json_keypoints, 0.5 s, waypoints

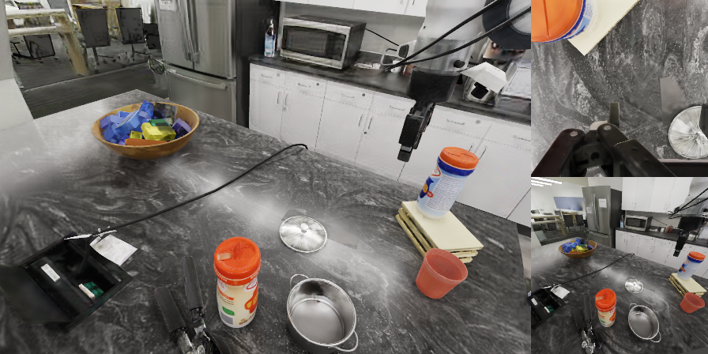R 385 2 244, -7 1 -100, 9 100 1, 67. Camera 383 597 526, 41 -70 -59, -84 -54 6
{"arm": {"points": [393.8, 0.4, 363.7, 381.7, -41.6, 243.7, 389.1, 45.1, 244.2]}}

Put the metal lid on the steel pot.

{"arm": {"points": [529.6, 117.1, 246.5, 536.0, 86.0, 126.4, 522.2, 148.6, 126.6]}}
